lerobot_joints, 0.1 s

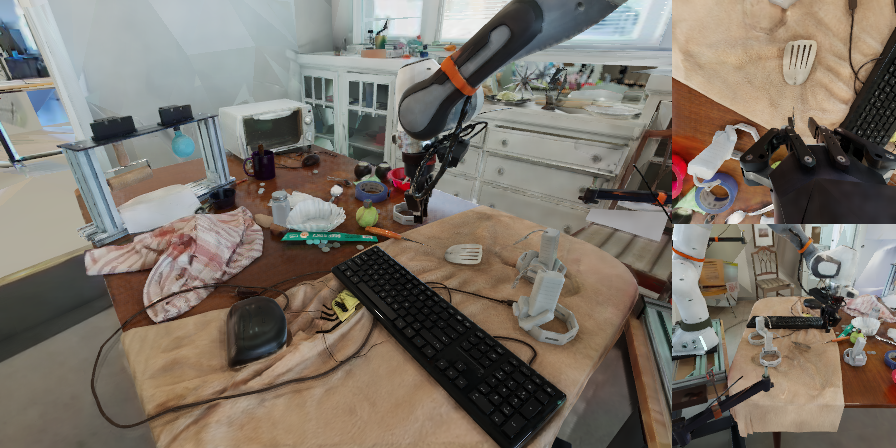R joints -6 26 -13 -109 3 128 -20, 561 -188 96, -12 0 -99, -1 100 0, 30. Camera 362 534 504, 45 -73 -51, -86 -51 -2
{"j1.pos": -6.0, "j2.pos": 26.4, "j3.pos": -12.8, "j4.pos": -109.4, "j5.pos": 2.6, "j6.pos": 127.6, "j7.pos": -20.2, "grip.pos": 35}

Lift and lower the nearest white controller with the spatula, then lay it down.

{"j1.pos": -7.0, "j2.pos": 28.9, "j3.pos": -12.3, "j4.pos": -107.0, "j5.pos": 3.5, "j6.pos": 128.5, "j7.pos": -21.8, "grip.pos": 35}
